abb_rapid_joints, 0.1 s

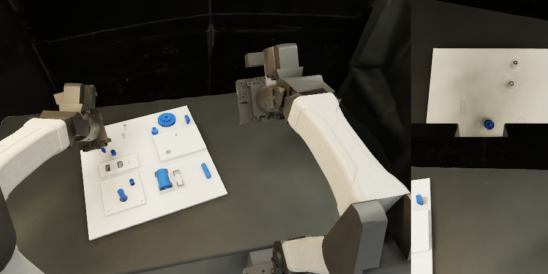R joints 0 73 70 -42 0 0, 331 -252 204, 71 0 -71, 0 -100 0, 74. L joints -14 94 69 -26 -12 -19, 398 170 100, 64 5 -77, 14 -99 6, 7. Camera -123 -30 716, 63 -12 -77, -18 -98 0
T_ROB_R: MoveAbsJ [-0.4,72.7,69.9,-42.2,0.0,-0.1], vmax, fine, tool0;
T_ROB_R: g_MoveTo 73.8;
T_ROB_L: MoveAbsJ [-14.1,94.5,68.7,-26.0,-11.7,-19.5], vmax, fine, tool0;
T_ROB_L: g_MoveTo 6.8;

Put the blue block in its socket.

T_ROB_L: MoveAbsJ [-14.1,94.6,62.0,-24.9,-10.4,-22.3], vmax, fine, tool0;
T_ROB_L: g_MoveTo 0.0;
